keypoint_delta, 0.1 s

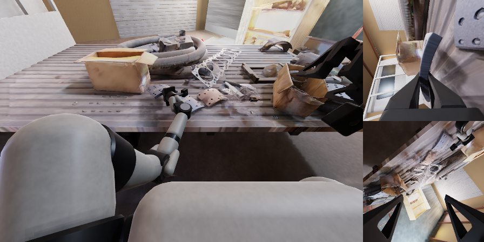R 316 142 261, -4 62 79, -85 -44 30, 89. L -99 414 647, -45 24 86, 10 97 -22, 16. Base. Camera 536, 0 72 70, 100 0 0

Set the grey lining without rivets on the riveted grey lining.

L502488503498477506502508498
